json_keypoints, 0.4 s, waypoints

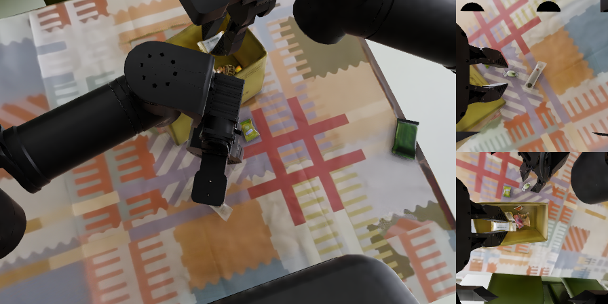R 522 -102 193, 15 30 -94, 95 23 22, 25. L 352 -46 69, 7 -4 -100, 50 86 0, 41. Camera 151 2 793, 27 -9 -96, -33 -94 0
{"right": {"points": [504.7, -138.0, 306.0, 500.9, -106.8, 188.0, 543.7, -96.5, 198.0]}, "left": {"points": [342.8, -40.9, 188.3, 367.0, -19.7, 68.8, 336.4, -72.2, 68.7]}}

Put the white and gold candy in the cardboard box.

{"right": {"points": [504.4, -139.0, 305.9, 492.0, -109.0, 186.1, 552.2, -94.6, 200.3]}, "left": {"points": [344.4, -42.7, 178.6, 367.4, -23.8, 59.1, 339.6, -71.4, 59.0]}}
